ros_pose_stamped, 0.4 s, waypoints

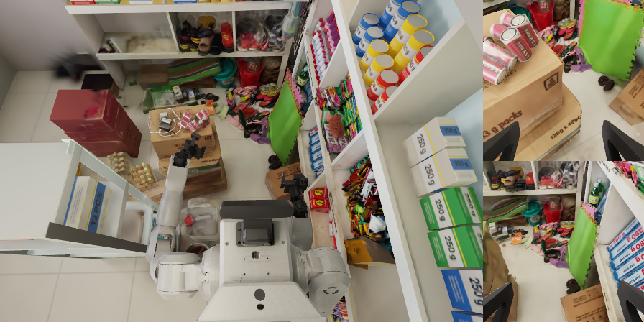R 452 -248 144, 94 -2 -35, -2 -100 0, 89. L 659 249 102, 71 -34 -62, -46 -89 -4, 71. Camera 16 44 1358, 39 -2 -92, -3 -100 1
right_pose: {position: {x: 0.4517, y: -0.2475, z: 0.1436}, orientation: {x: 0.821, y: -0.010, z: 0.571, w: 0.005}}
right_gripper: {position: 0.0889}
left_pose: {position: {x: 0.6586, y: 0.2492, z: 0.1024}, orientation: {x: 0.871, y: -0.221, z: 0.430, w: 0.088}}
left_gripper: {position: 0.0705}

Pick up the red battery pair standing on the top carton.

left_pose: {position: {x: 0.7678, y: 0.2709, z: 0.1096}, orientation: {x: 0.872, y: -0.307, z: 0.366, w: 0.109}}
left_gripper: {position: 0.0612}
